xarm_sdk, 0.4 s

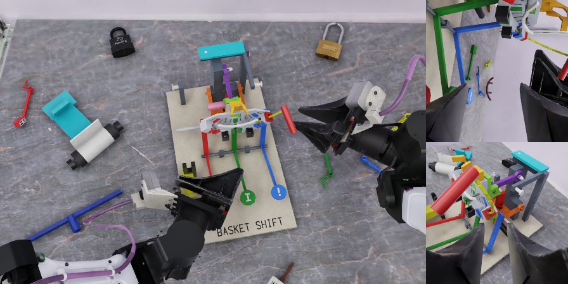R 364 -145 206, 48 88 1, 87 -48 10, 26. L 264 -18 141, 92 -34 -21, 15 -17 97, 60. Camera 5 6 868, 42 1 -91, 0 -100 -1
right.set_servo_cartesian([363.8, -144.7, 206.4, 83.0, -84.1, 158.3])
right.set_gripper_position(253)
left.set_servo_cartesian([263.8, -18.1, 141.4, 101.9, -6.0, 68.3])
left.set_gripper_position(577)

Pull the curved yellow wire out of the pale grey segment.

right.set_servo_cartesian([363.3, -142.3, 204.3, 82.1, -84.5, 159.8])
right.set_gripper_position(254)
left.set_servo_cartesian([263.9, -18.1, 141.5, 101.9, -5.9, 68.3])
left.set_gripper_position(578)
